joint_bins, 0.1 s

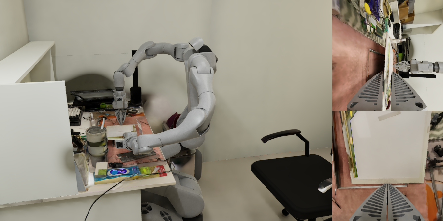R joints 10 -56 -115 -116 21 -52 55, 201 -226 16, 1 0 -100, 100 5 1, 0. L joints 85 60 23 -91 -113 53 -24, 162 81 50, 29 -92 -26, 3 -26 96, 21. Base. Camera 58 1697 805, -8 -94 -34, -100 9 0

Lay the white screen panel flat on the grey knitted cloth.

128 128 128 128 128 128 128 0 127 126 130 130 130 128 125 43 128 128 128
